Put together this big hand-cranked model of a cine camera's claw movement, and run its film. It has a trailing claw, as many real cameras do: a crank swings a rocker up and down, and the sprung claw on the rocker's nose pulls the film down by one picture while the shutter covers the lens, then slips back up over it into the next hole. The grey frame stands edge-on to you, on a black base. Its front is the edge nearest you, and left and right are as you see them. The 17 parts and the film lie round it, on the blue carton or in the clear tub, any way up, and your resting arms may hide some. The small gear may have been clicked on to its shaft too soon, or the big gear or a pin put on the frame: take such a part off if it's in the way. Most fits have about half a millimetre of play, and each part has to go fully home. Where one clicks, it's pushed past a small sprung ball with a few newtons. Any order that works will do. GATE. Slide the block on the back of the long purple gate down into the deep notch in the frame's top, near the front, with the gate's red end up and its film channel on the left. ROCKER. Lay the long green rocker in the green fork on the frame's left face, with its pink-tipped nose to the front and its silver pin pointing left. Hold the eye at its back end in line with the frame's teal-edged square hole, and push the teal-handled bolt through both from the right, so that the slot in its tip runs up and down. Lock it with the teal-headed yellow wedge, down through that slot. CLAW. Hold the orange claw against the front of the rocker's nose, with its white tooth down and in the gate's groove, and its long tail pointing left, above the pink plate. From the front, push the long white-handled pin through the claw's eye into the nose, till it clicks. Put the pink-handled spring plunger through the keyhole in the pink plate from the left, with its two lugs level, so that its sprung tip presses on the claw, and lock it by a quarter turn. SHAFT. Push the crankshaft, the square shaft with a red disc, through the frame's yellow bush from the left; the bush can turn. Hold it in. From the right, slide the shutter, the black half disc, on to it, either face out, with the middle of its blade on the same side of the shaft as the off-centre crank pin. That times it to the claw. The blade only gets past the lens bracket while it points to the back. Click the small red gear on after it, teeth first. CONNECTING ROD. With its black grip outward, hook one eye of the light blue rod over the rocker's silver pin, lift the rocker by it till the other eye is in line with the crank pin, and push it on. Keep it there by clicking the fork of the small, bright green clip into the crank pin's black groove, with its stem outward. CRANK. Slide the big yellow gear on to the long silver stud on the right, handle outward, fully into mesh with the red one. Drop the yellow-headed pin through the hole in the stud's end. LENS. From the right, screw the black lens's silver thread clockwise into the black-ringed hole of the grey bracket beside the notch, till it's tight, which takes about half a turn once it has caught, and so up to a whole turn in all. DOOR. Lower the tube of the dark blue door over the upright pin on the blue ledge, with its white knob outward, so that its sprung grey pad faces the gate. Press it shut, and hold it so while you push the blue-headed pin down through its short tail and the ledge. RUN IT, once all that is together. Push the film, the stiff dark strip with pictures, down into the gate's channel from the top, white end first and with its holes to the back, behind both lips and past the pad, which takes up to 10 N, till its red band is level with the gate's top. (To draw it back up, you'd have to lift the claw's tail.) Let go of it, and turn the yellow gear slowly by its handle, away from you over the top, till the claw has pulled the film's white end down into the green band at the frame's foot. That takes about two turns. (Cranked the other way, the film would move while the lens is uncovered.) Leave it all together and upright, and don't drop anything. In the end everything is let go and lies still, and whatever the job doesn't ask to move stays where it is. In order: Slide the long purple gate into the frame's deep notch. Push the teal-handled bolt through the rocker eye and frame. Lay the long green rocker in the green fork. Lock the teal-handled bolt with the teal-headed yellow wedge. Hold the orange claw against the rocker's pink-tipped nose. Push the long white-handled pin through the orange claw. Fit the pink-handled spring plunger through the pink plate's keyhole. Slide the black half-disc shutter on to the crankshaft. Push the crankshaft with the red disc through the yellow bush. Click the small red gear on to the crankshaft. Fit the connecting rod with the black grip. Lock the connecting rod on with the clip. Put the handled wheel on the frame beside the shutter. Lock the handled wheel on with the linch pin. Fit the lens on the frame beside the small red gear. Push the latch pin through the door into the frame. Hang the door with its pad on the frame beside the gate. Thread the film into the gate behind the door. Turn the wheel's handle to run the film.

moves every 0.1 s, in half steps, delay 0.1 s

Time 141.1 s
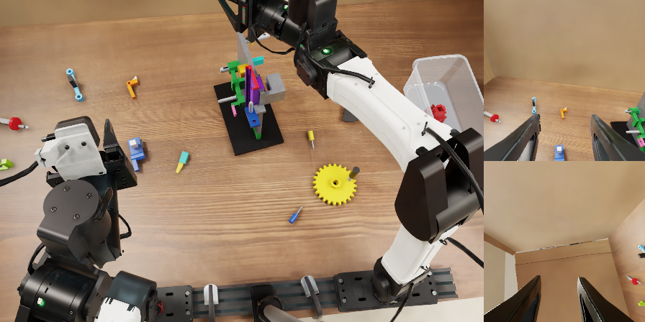C569 R485627382421506560496599484032 L441630315476518595597498525043

R447474471494496500500 L476504493506518506500
R467492484 L500508496504522504500
R484528491499510486500 L524512503500526504500
R498568496502518470500 L536510506502524504500
